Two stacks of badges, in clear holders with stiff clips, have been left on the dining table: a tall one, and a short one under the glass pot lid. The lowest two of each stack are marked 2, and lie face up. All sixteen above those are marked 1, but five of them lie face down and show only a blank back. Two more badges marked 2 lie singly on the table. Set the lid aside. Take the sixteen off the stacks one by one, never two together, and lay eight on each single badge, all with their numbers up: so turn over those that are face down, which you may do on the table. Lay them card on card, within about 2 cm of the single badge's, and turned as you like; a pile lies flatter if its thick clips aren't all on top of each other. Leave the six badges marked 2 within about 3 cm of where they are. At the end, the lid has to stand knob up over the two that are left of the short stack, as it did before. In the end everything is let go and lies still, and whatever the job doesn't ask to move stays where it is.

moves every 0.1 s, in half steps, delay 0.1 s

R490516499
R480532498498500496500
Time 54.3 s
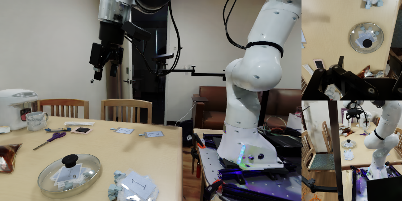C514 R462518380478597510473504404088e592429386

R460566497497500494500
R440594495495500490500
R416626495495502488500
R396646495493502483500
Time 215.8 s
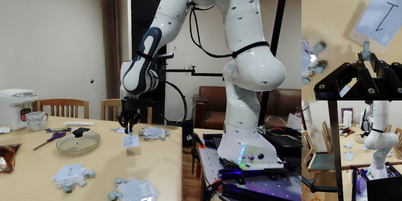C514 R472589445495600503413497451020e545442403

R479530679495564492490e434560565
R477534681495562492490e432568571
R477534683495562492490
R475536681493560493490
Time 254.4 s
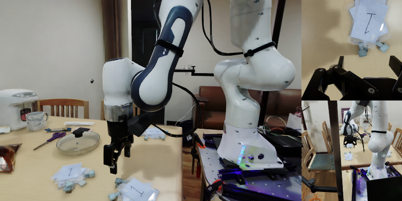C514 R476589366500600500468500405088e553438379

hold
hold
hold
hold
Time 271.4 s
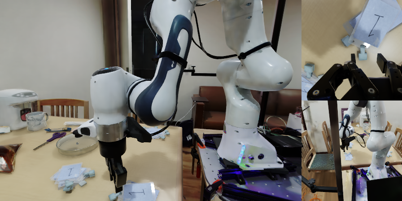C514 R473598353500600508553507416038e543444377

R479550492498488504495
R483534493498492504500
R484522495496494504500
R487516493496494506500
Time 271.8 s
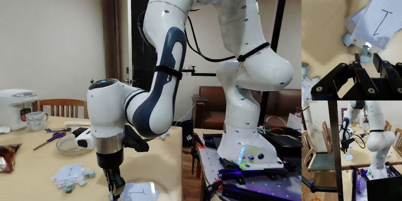C514 R472603353500600509555507417033e538448375

R489514493496494506500
R491514493496494506500
R493516493496494504500
R493516493496496504500
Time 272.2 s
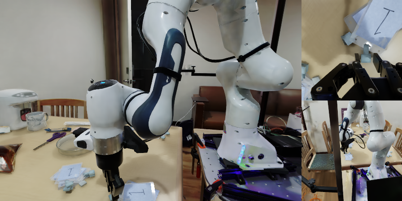C514 R471604353500600509556507417033e538449375

R493514493496496504500
R493512493496496504500
R493512493496496504500
R493512493496496504500
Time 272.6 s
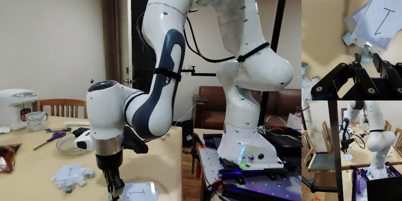C514 R471604352500600509556507417033e537449374

R494510496496496504500
R496508498
R498504500
hold
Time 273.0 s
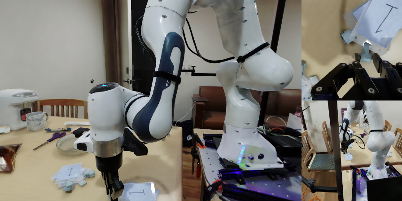C514 R470606352498600507557507418033e536450374

hold
hold
hold
hold
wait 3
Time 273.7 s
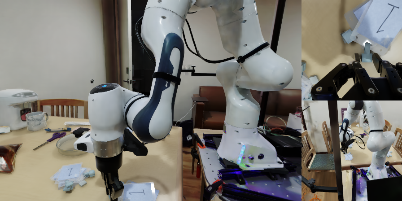C514 R470606352498600507557507418033e536450374

R502498498
R502498498
R502498498
R502498498
R502498498
R502498498
R502498498
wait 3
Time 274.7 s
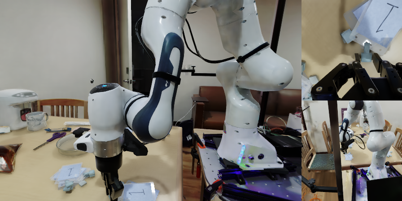C514 R470606352498600507557507418033e536450374

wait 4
R502498500500500500467
R502498500500500500467
R502498500500500500470
R500500500500500500479
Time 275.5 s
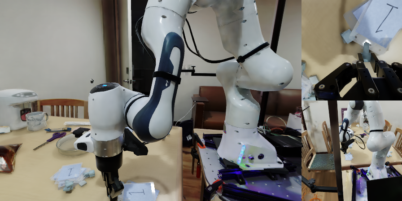C514 R470605352498600507557507418020e537449375

R500500500500500500480
R500500500500500500480
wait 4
R500482500
R500462502
R494446530
R489434559500498498490
R479444611
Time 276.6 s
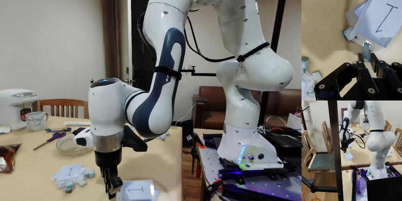C514 R469600354496600505557507418020e539447378

R472456648500494496490
R467470674501494494490
R467480682499494494490
R465484680499492494490
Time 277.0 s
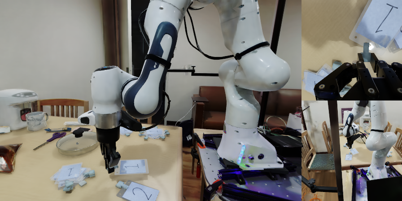C514 R462594382496600505559506419021e541444388

R461486673499492494490
R456488669499490494490
R450492668499490494490
R446502670497488494490
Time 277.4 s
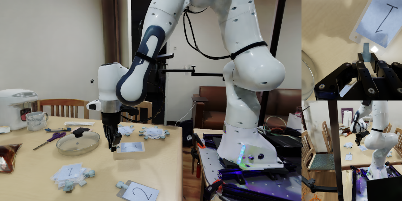C514 R458591406497600504562505421021e541444397

R441512672497486494490
R439524672497484492490
R435532671497482492490
R433536671495482494490
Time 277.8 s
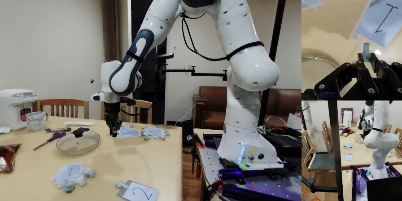C514 R453590433498600503567504426021e538448408

R431538671495482494490e442586595
R434538659495484494490
R437538647495484494490
R446542614497486494490
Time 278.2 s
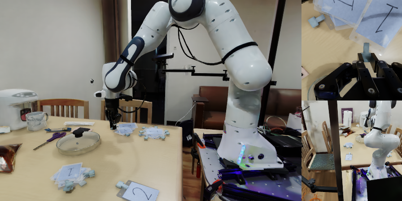C514 R446592458498600501572502431021e534455418

R455546587499488494490
R464556549499492494490
R474562524499494494490
R481558510499496494490
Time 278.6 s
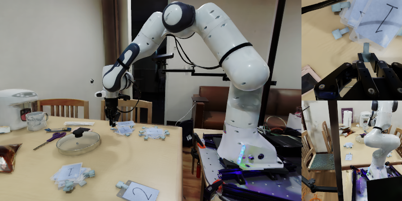C514 R442596468499600500575501434021e530462425

R488552505
R489542507
R489534507
R491528509
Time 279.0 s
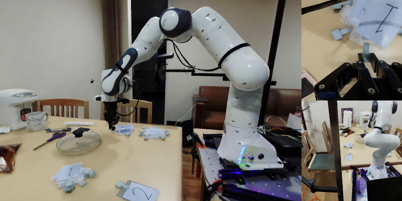C514 R442601468500600499575500434021e528466426

R491524507
R491522507
R493520507
R493520507
R493520507
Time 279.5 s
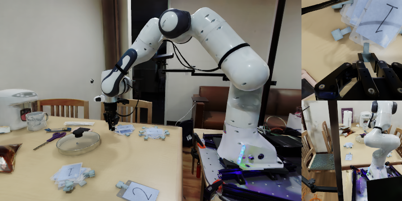C514 R441601468500600499575500434021e527467427

R493518507
R496514506
R498508504
hold
